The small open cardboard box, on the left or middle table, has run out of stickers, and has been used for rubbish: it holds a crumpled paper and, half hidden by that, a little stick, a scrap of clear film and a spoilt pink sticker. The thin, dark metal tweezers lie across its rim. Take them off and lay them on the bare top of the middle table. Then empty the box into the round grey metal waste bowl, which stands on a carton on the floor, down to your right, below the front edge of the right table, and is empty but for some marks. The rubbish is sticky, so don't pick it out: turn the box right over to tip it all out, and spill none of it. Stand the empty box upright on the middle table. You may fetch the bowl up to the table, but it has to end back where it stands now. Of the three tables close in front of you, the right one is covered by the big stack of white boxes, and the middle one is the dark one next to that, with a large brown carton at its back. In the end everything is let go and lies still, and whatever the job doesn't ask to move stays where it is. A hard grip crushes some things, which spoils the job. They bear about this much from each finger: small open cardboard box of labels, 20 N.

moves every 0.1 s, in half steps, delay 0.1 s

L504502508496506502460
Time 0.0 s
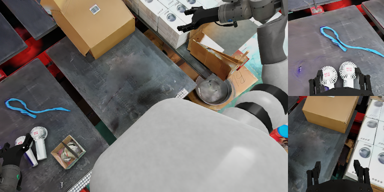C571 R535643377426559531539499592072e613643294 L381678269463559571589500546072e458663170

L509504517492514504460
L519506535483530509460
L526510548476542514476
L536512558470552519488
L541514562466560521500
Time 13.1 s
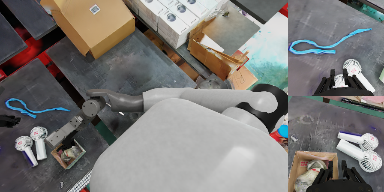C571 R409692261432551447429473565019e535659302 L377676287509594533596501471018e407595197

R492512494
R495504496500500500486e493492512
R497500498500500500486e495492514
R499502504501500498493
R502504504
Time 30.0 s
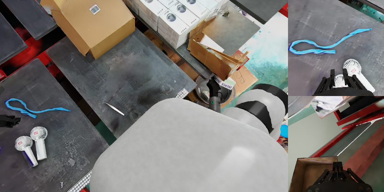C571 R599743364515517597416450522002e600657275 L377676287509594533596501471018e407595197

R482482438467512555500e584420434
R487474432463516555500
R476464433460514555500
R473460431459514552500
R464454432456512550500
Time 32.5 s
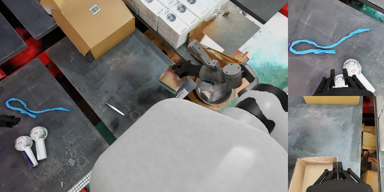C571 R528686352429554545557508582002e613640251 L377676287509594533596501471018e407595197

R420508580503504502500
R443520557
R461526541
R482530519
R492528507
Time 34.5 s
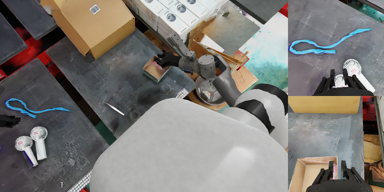C571 R514694367429552547559507580018e605654268 L377676287509594533596501471018e407595197

R515458491
R521442486
R524434483
R525436481
R518452486
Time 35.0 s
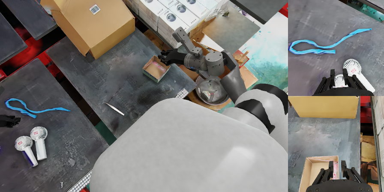C571 R518683364429552547559508580018e607651265 L377676287509594533596501471018e407595197

R513466493
R506484495
R502492497
R501498498
hold
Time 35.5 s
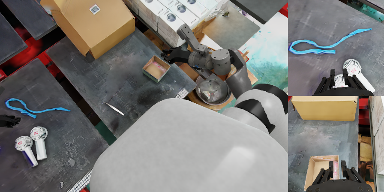C571 R520677363429552547559507580018e609650263 L377676287509594533596501471018e407595197

hold
hold
hold
hold
hold
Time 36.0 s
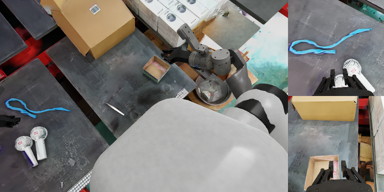C571 R520677363429552547559507580018e609650263 L377676287509594533596501471018e407595197

hold
hold
hold
hold
hold
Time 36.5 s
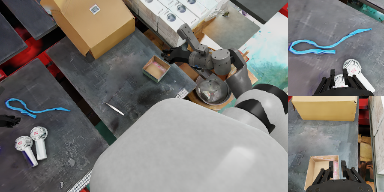C571 R520677362429552547559507580018e609649263 L377676287509594533596501471018e407595197

done
